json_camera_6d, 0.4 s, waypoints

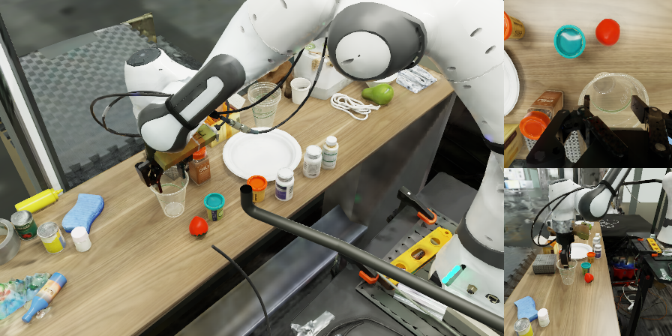R -193 33 1117, 3 71 70, -73 50 -47, 58. Camera 912, 0 -71 -70
{"arm": {"position": [-0.193, 0.033, 1.117], "rotation": [0.682, 0.500, -0.533, -0.731, 0.496, -0.469], "gripper": 0.058}}

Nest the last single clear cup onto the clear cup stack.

{"arm": {"position": [-0.197, 0.044, 1.130], "rotation": [0.679, 0.517, -0.521, -0.734, 0.481, -0.479], "gripper": 0.057}}
